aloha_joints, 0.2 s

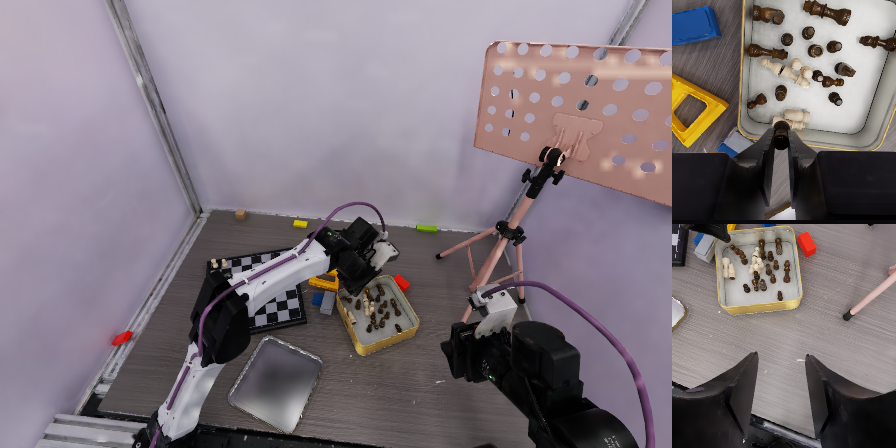R joints 18 35 59 -55 -2 -1, 183 -239 266, 80 29 -52, 34 -94 0, 45. L joints -43 127 119 -53 5 12, 376 -54 124, 29 -40 -87, -82 -57 -1, 12. Camera -89 -22 828, 71 5 -71, 9 -100 3
[-0.746, 2.225, 2.082, -0.922, 0.093, 0.202, 0.14, 0.309, 0.608, 1.028, -0.965, -0.036, -0.018, 0.52]

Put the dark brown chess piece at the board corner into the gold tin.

[-0.799, 2.250, 2.032, -0.876, 0.142, 0.270, 0.00, 0.309, 0.608, 1.028, -0.965, -0.036, -0.018, 0.52]
